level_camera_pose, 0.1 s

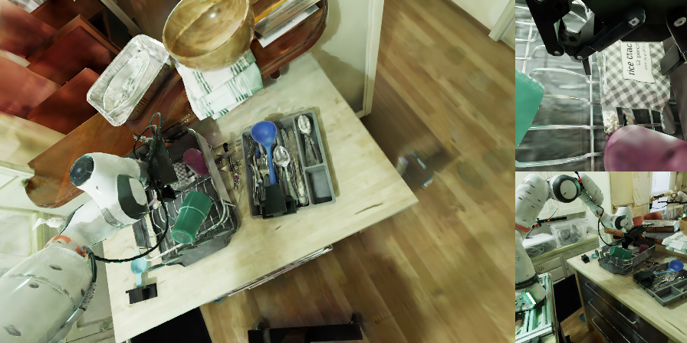R -552 679 232, -8 98 20, -35 -22 91, 85. Camera 766, -33 89 30, 94 34 0
R362670308492598520465478591085

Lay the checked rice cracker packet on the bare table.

R360672311492597522467477591085
